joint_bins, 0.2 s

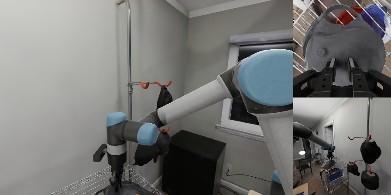R joints -158 -66 99 -122 -89 -18, 502 355 110, -2 1 -100, 65 -76 -2, 19. Camera 59 636 576, 70 -69 -18, -70 -71 1

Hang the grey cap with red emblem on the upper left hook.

128 128 128 128 128 128 1
